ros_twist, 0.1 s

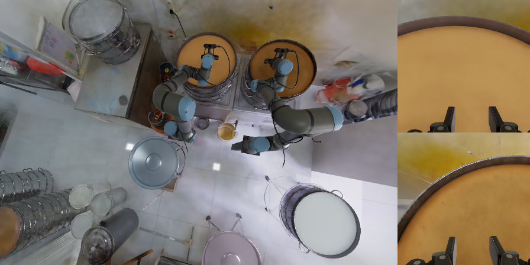R 674 -339 328, 71 4 -70, 5 -100 0, 41. L 653 140 332, 72 4 -70, 5 -100 0, 40. Camera -118 -3 1308, 12 12 -99, 19 -98 -10

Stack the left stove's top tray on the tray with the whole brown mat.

right_twist: {linear: {x: -0.077, y: 0.246, z: -0.002}, angular: {x: -0.01, y: 0.01, z: -0.25}}
right_gripper: {position: 0.040}
left_twist: {linear: {x: 0.062, y: 0.259, z: -0.004}, angular: {x: 0.03, y: 0.02, z: -0.30}}
left_gripper: {position: 0.040}
